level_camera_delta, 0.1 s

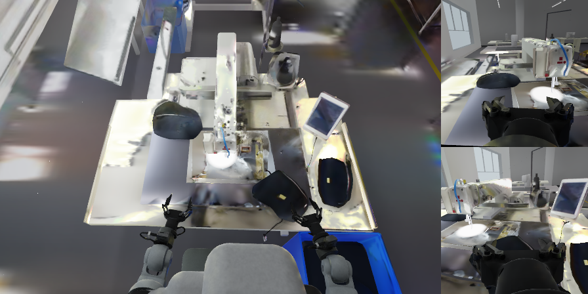R 344 1155 351, -24 29 92, 97 2 25, 89. L -190 1139 371, 18 27 95, 98 0 -18, 89. Camera 1350, -1 88 48, 100 1 0

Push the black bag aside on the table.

R503501501498497497500
